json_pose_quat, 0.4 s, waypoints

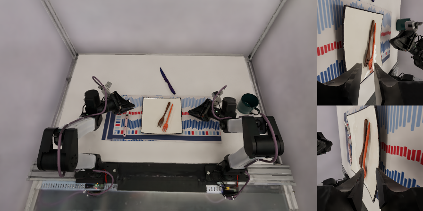R 293 -154 66, 54 76 -37, 0 -44 -90, 19. L 300 157 111, 56 -73 -39, -2 -48 88, 18. Camera -168 5 942, 49 1 -87, 2 -100 0
{"right": {"position": [0.293, -0.154, 0.066], "rotation": [0.510, -0.813, 0.149, -0.238], "gripper": 0.019}, "left": {"position": [0.300, 0.157, 0.111], "rotation": [0.491, 0.820, 0.141, 0.256], "gripper": 0.018}}

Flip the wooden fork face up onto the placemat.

{"right": {"position": [0.294, -0.157, 0.062], "rotation": [0.506, -0.816, 0.159, -0.230]}, "left": {"position": [0.299, 0.109, 0.110], "rotation": [0.361, 0.913, 0.057, 0.183], "gripper": 0.019}}
